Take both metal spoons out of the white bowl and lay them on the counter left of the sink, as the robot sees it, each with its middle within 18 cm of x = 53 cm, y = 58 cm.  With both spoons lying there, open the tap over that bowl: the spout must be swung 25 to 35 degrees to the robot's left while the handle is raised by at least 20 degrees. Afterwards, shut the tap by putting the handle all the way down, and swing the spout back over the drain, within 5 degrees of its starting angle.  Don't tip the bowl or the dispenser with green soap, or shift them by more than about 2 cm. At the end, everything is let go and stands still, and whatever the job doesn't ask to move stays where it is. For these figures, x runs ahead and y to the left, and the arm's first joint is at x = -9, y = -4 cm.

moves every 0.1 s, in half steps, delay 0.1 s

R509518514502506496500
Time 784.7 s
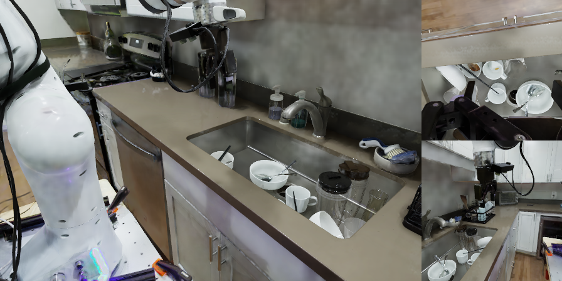C528 R509556429513598484455520587087e426458352

R520534528504510491500
R532554544505516485492
R540568553504520481492
R544574555504520481495
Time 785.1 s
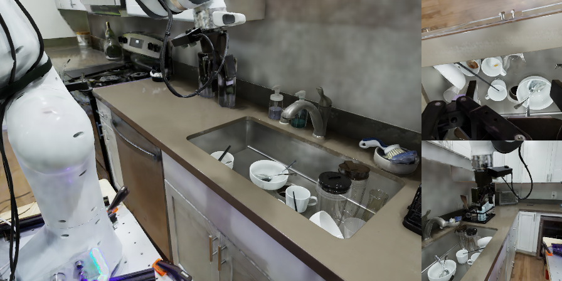C528 R511560433516598486460520589082e428458354

R548576557504522481495
R551574558504522481495
R553572561506522480495
R554570567507522481495
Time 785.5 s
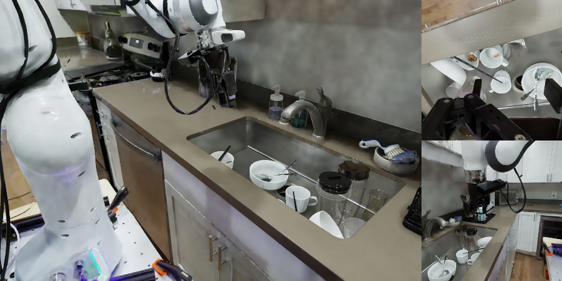C528 R516572440524596485472522593074e437459361

R556568571507524481495
R556568574507524481500
R556570574509524480495
R555572576509522480495
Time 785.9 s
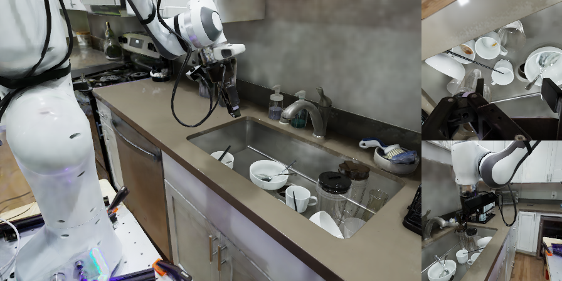C528 R522582447532594484485522596068e448462369

R552574576509522480500
R552574578510522482495
R553574577510522482495
R556574578509522480500
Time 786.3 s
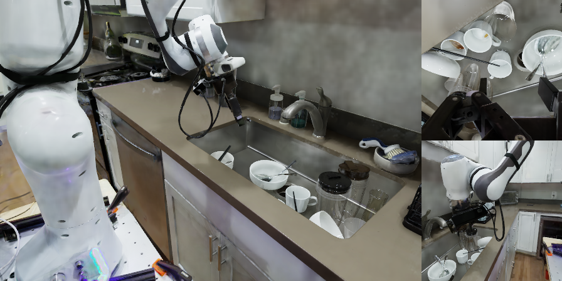C528 R528593456538591483497519598060e459468378

R557574575509524480495
R559576574508524479495
R559574571505524478500
R561574568504524476494
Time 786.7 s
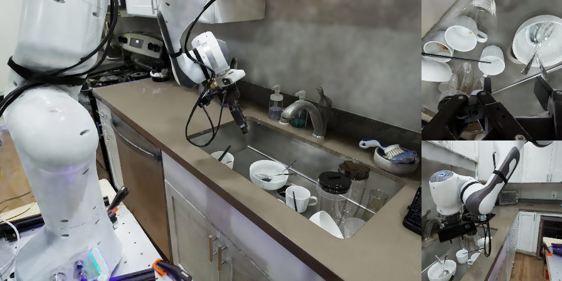C528 R534604465544588483510514599054e468476387

R564572564504526476494
R564572561505526473500
R570572555503526475500
R574572553504524476500
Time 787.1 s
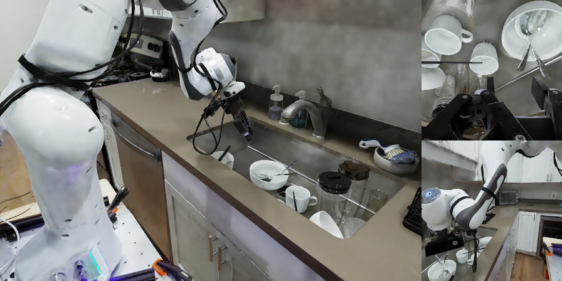C528 R540615472550584480523509597048e473487398

R573568549502522477500
R578566541502518480500
R581566534501512483500
R585568529500510486500
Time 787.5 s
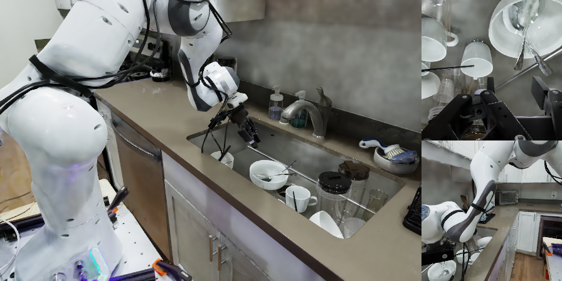C528 R548626477554581476534505594048e477500406

R587566518501508487500
R590564512500508488500
R587560507500506488500
R570544510501504490500
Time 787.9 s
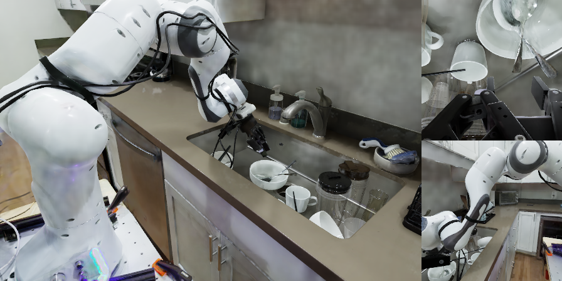C528 R560637477556578473539504592048e481512410

R562538508502502492500
R556530510502502492500
R552526507503502493500
R548524508503500493500
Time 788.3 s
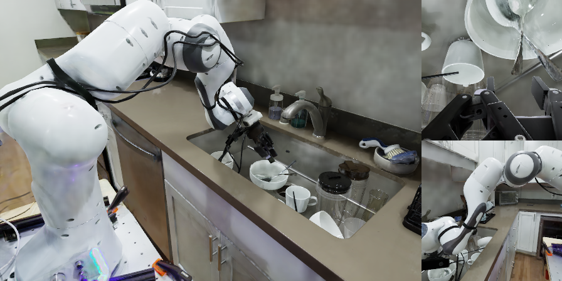C528 R566642477557577472541503591048e483520412

R543520508503500493500
R539518509
R534514509
R531514509
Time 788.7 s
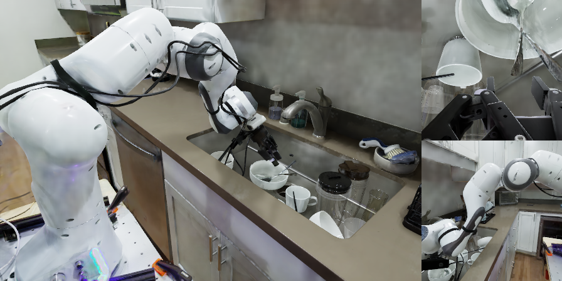C528 R570645476558576471542502591048e484524412

R531512509
R531512509502498496500
R527510509
R523506509
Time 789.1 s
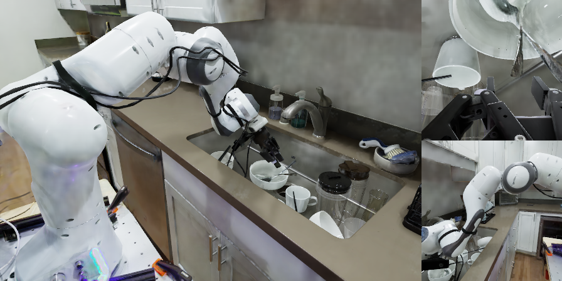C528 R572647476558576471543501590048e484527412

R518504510
R516500511
R516500511
R515498509
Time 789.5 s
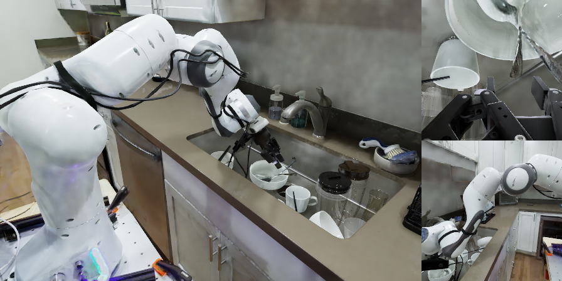C528 R573648476558576471543501590048e485528412

R514500508
R509502504
R507502503
hold
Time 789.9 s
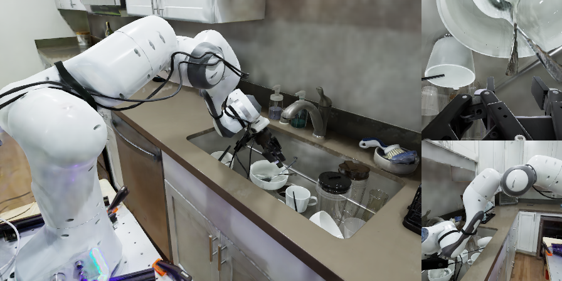C528 R575648477559576472542500591048e485529412

hold
hold
hold
hold
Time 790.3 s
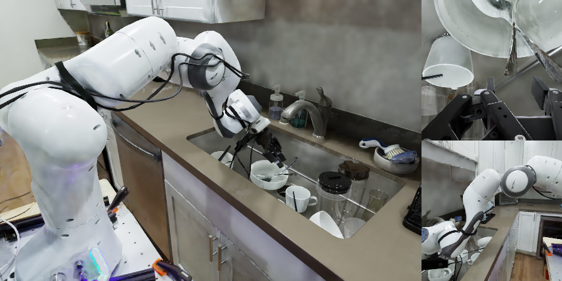C528 R575648477560576473541500591048e485530412

R510514496
R523528495500498500500
R537542491
R546554490500496500500
R550558490
R552560493502494499500
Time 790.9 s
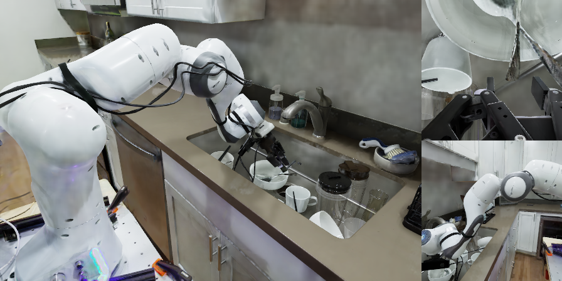C528 R580654475560576473540501592048e487536411

R543548497
R535536499
R524522504
R516512507
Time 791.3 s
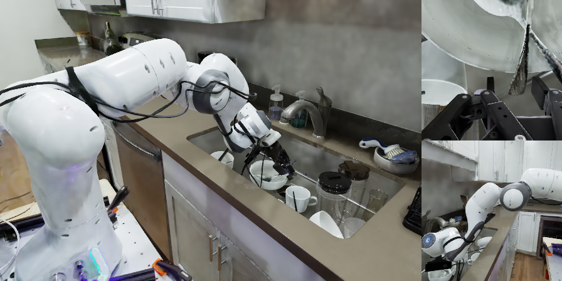C528 R586660473560576475538501592048e488544410

R510506508499500498489
R506504506500502500489
R504502502500502500485
R502502499500502500493
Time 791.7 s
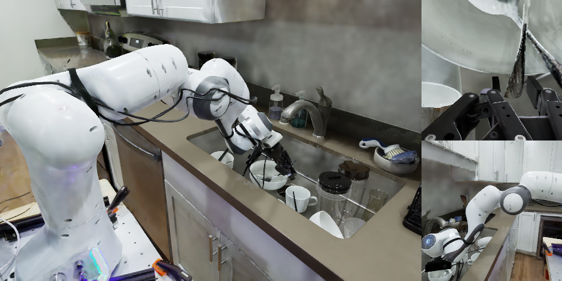C528 R587661474561575475537500593035e489547409

R499502498500502500466
R499502498498502501471
R499500498498502501474
R499500498500502500480
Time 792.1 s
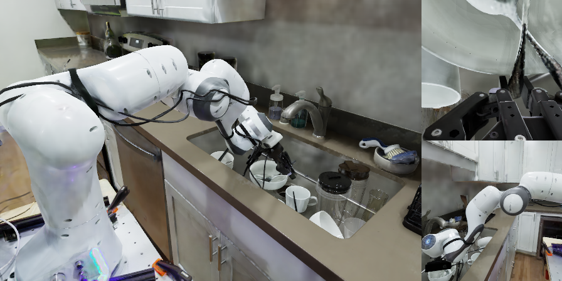C528 R587661474561575476537500593020e488548409

R499500498500504500480
R498500497500504500480
hold
R498502497
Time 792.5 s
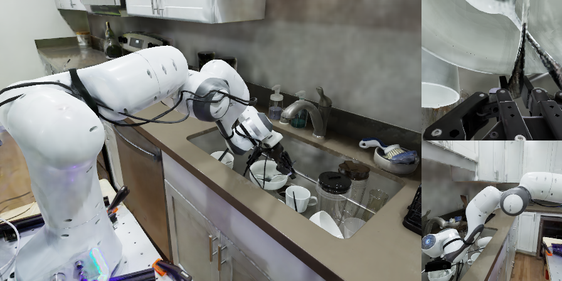C528 R587661474561575476537500593020e488548409

R498502497
R498502497
R494476490
R490450485
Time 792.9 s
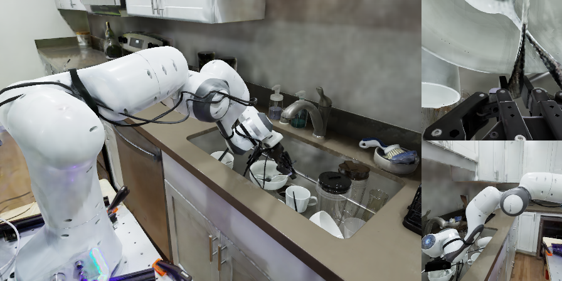C528 R587661474561575475538500592020e489547409

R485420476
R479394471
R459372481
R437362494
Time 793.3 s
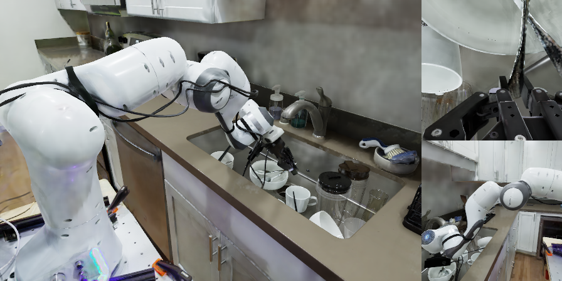C528 R588654474561575475539499592020e489541409

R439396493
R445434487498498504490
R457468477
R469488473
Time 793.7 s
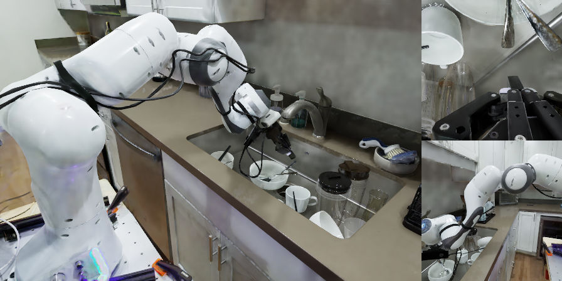C528 R584640476562575476538499592000e487527410

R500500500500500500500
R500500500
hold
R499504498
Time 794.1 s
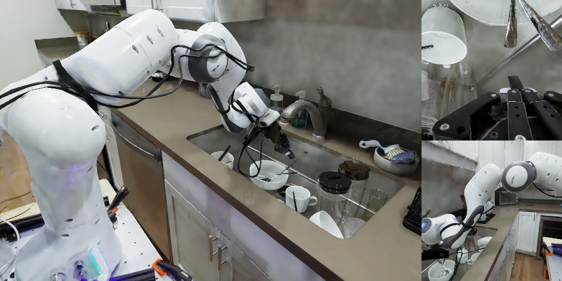C528 R583639476561575475538499592000e487525410

R498504497
R498504497
R491526501500496500520
R486542504503494501520
R484552505503494501517
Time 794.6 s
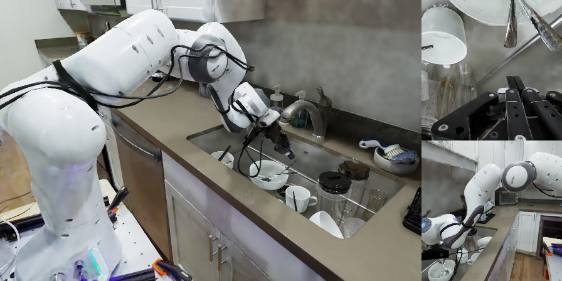C528 R583640475561575475538499592008e487525410

R485554510504492500531
R489548512503490498523
R494540513505490497522
R497532514504490495513
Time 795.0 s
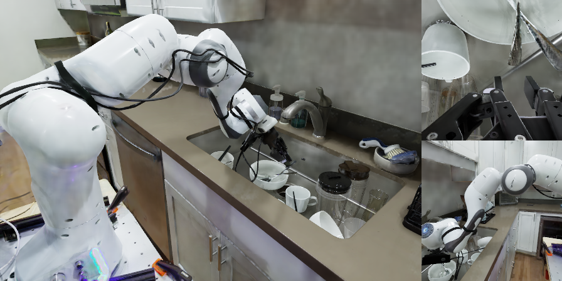C528 R580646475560576476538499593036e487528410

R500528514504490495500
R500526514502490496500
R500526514502490496500
R500526514504490495500
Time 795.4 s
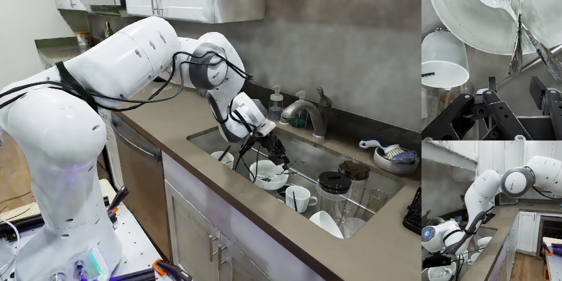C528 R579650476561576478536498593044e487530411

R502520515504492495500
R504516514504492495500
R504510514502492496500
R504508514502492496500
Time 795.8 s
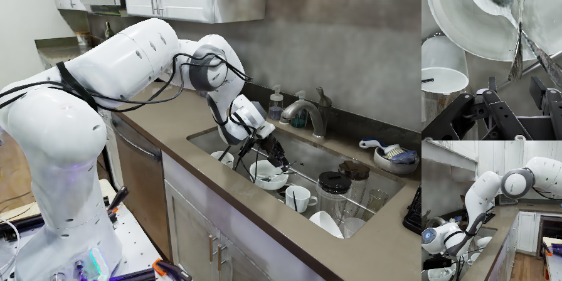C528 R579652476561576479536498593044e486531411

R504508514502492496500
R503508512502492496500
R504508510502494496500
R503506505
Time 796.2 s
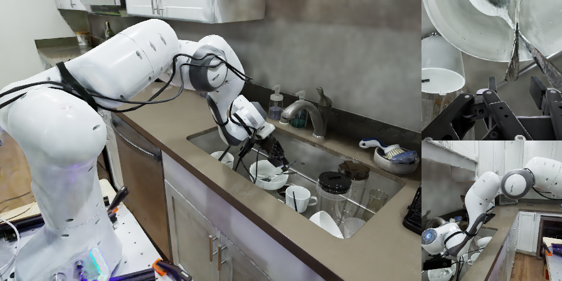C528 R579652477562576481534497594044e486531411

R502504503
hold
hold
hold
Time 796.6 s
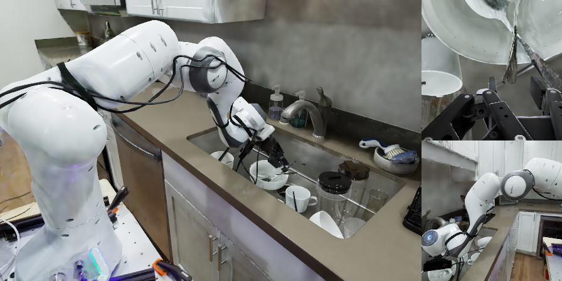C528 R579653478563575482532496595044e486532411

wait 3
R511512495
R524524492
R523524495
R527530495
R528530496
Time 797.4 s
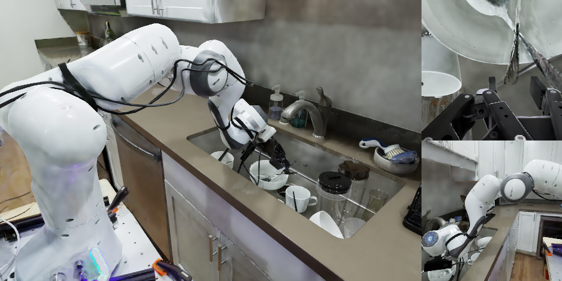C528 R582655477564575481533495594044e487535411

R528528496
R527526497
R522520498
R519518500
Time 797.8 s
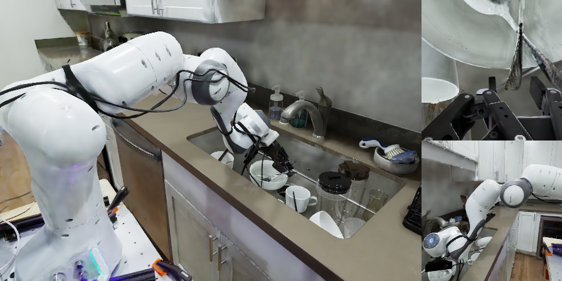C528 R585658476564574481533495594044e488540410

R516518499
R513518499
R512518497
R511516498499498506500
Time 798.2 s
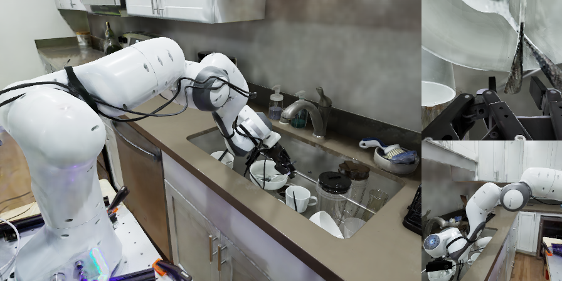C528 R587660476565574482533495594044e488543410

R508512497500498507493
R506510498500500507493
R503508498500500507488
R503506498500500507493
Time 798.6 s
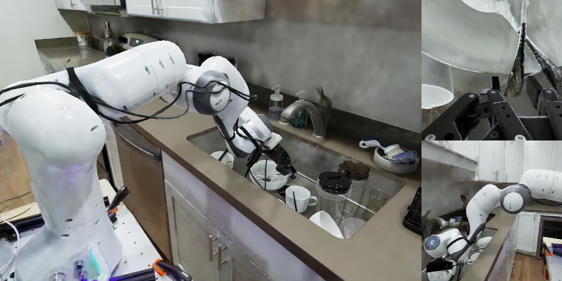C528 R588661476565574482532495595035e489545409

R501506497500500507465
R501506497500500507470
R498506497500500507474
R497506499500500504480
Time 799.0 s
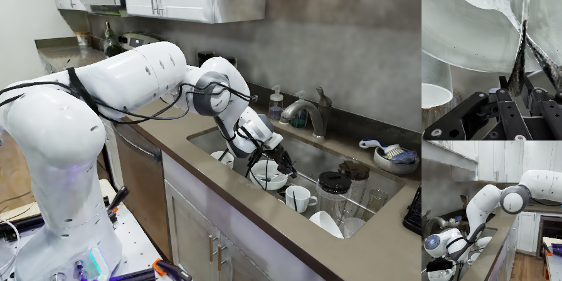C528 R588661476564575482532495595020e489546409

R497506499500500504480
R497506499501500502480
R497504499
R497504499
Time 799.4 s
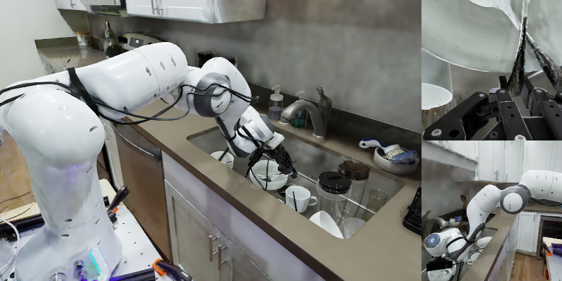C528 R589661475563575482532496595020e489546409

R496504500
R497504499
R497504499
R497504499
R497504499
R496502498
R496502498
R496502498
R496502498
R496502498
R496474490
R495448484
R490418476
R487390468
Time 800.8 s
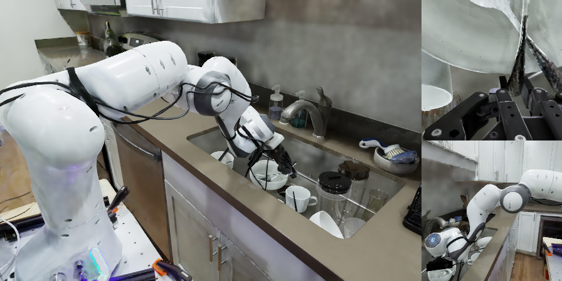C528 R588661476563576483532495595020e489543409

R473362479
R456344494
R460374497
R467408492495502496490
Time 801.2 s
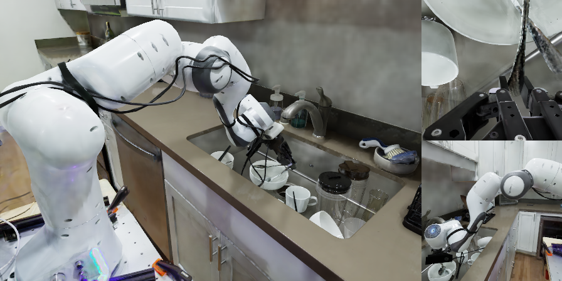C528 R585648476562577484532494595020e489531409

R478444481493502497490
R490464476493504497490
R498468478493504497490
R503464482495502496490
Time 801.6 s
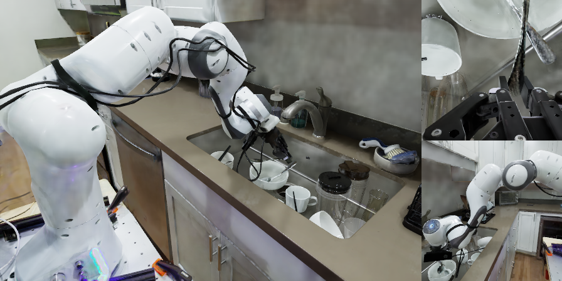C528 R581643476562577484531494595020e487523409

R504464488495502496490
R505470492
R502482496
R499496498
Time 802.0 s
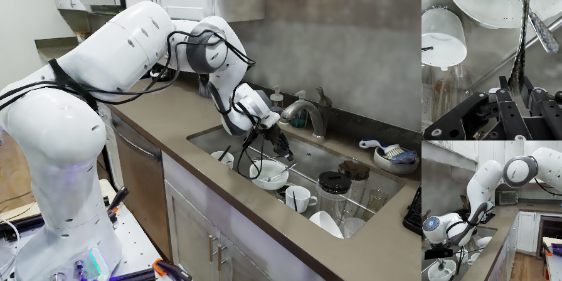C528 R582639474562576482533495594020e486520408

R498504501
R498506504
R500506504
R502504506
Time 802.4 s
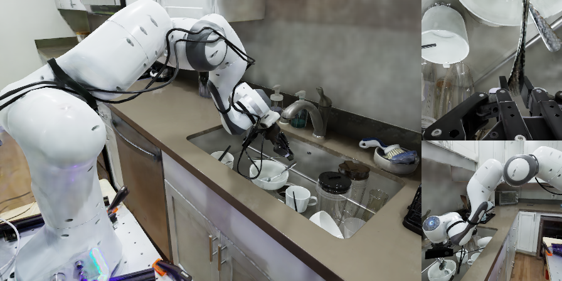C528 R581638474563576482532496595020e486519408

R503504505
R503504505
R505504504
R505504504
R505504504
R505504504
R505502504
R504502502
R504502502
